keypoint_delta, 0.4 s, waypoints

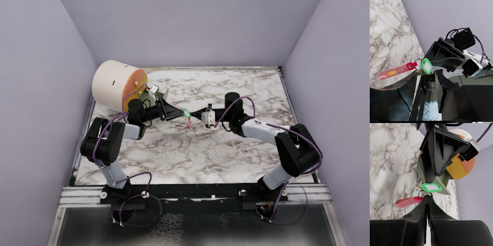R 35 765 482, -99 16 5, -8 -72 69, 2. L -25 760 492, 93 -3 35, 9 -95 -31, 36. Camera 954, 0 87 50, 100 0 0

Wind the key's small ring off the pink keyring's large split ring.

R500500500500496503500503497 L513498511500496501498505504
